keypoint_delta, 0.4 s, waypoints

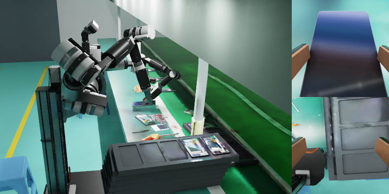R 14 486 1305, 28 96 7, 14 3 -99, 74. L -13 817 2148, -70 71 4, 3 -2 100, 73. Camera 878, 0 34 94, 100 0 0

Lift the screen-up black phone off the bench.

L505477463506526417570522460
